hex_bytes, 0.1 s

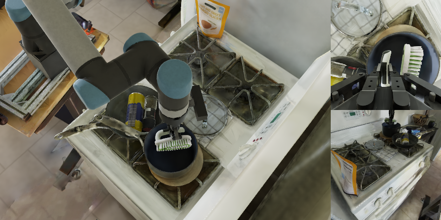R 17 837 364, -1 100 1, 19 1 -98, 11. Camera 1009, 0 89 45, 100 0 0

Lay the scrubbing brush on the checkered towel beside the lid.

8786B48077FF801728FE9
